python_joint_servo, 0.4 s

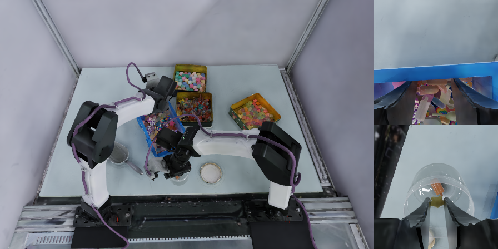R joints 64 108 72 -41 -17 -50, 146 38 53, -16 34 -93, 90 43 0, 18. L joints -31 114 80 -25 -37 -41, 433 138 85, 67 29 -68, 36 -93 -4, 43. Camera -142 16 859, 53 -2 -85, -3 -100 1
right.servo_j([1.112, 1.880, 1.265, -0.717, -0.304, -0.873])
right.gripper.move(0.018)
left.servo_j([-0.546, 1.990, 1.388, -0.429, -0.653, -0.710])
left.gripper.move(0.043)

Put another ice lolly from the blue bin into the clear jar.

right.servo_j([1.111, 1.875, 1.261, -0.708, -0.308, -0.872])
right.gripper.move(0.033)
left.servo_j([-0.548, 2.001, 1.376, -0.412, -0.652, -0.707])
